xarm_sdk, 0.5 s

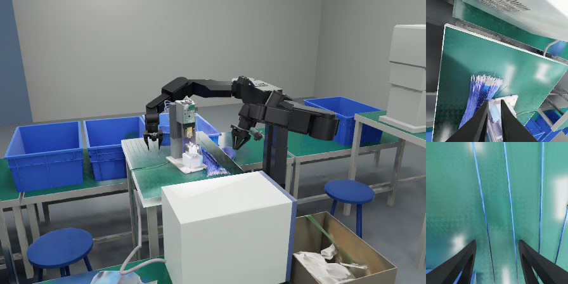R 557 -134 15, 0 0 -100, 99 -14 0, 52. L 276 333 150, 38 1 -93, 86 35 36, 15. Camera 891 1754 739, -32 -88 -34, -94 34 0
right.set_servo_cartesian([556.7, -134.4, 15.0, 180.0, 0.0, 82.2])
right.set_gripper_position(442)
left.set_servo_cartesian([276.3, 333.2, 150.3, 158.8, 7.2, 109.5])
left.set_gripper_position(126)

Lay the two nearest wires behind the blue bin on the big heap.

right.set_servo_cartesian([560.3, -138.0, 8.2, 179.5, 0.3, 80.9])
right.set_gripper_position(455)
left.set_servo_cartesian([276.3, 333.2, 150.2, 158.8, 7.1, 109.5])
left.set_gripper_position(130)
